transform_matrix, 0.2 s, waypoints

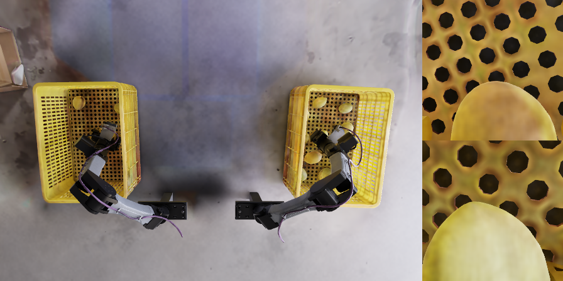R 291 -514 37, 20 1 -98, -63 -76 -14, 55. L 321 475 50, 43 0 -90, -34 -93 -16, 74. Camera 489 -1 1500, -14 0 -99, 0 -100 0
right matrix: 0.749 -0.633 0.196 0.291 -0.647 -0.762 0.011 -0.514 0.142 -0.135 -0.981 0.037; gripper: 0.055
left matrix: 0.837 -0.341 0.428 0.321 -0.378 -0.926 0.002 0.475 0.396 -0.163 -0.904 0.050; gripper: 0.074

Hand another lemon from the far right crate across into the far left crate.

right matrix: 0.748 -0.632 0.204 0.292 -0.647 -0.763 0.009 -0.516 0.150 -0.139 -0.979 0.039; gripper: 0.048
left gripper: 0.075
